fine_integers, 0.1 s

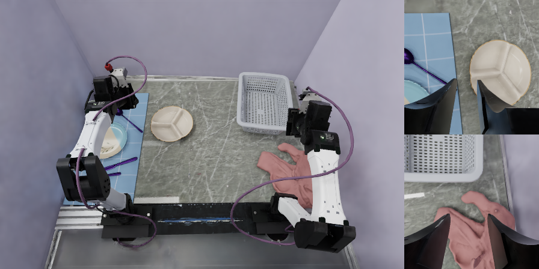R 271 -365 263, 75 -20 -63, -14 -98 15, 52. L 433 291 226, 81 -22 -55, -14 -97 18, 28. Camera -175 24 970, 50 -3 -86, -2 -100 2
27054,-36499,26302,26657,-925,12445,5153,43307,29058,22646,25806,-604,13529,2812

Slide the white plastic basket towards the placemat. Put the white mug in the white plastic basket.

29722,-36930,26986,26593,-878,13163,5170,44718,32043,22722,26346,-809,13354,2841
